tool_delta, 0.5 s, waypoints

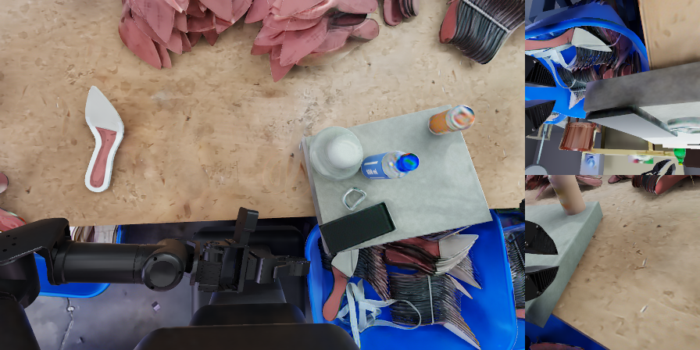R 643 656 -53, -44 68 58, 24 71 -66, 12. L 133 719 -204, 90 41 -13, 40 -91 -7, 14. Camera 767, 5 100 2, 100 -5 0

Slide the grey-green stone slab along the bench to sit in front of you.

R502537539499499500499 L496508558491500498499
